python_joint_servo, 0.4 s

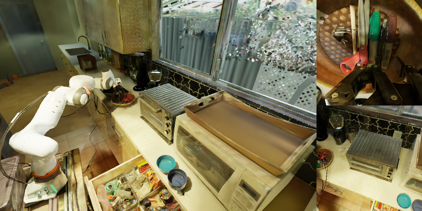R joints 44 50 5 -63 -8 134 6, 589 625 68, 26 24 -93, -69 72 -1, 33. Camera 301 -810 822, 40 76 -52, 89 -46 0
arm.servo_j([0.768, 0.868, 0.082, -1.097, -0.138, 2.346, 0.111])
arm.gripper.move(0.033)

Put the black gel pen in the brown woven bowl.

arm.servo_j([0.755, 0.612, 0.100, -1.273, -0.120, 2.251, 0.111])
arm.gripper.move(0.088)
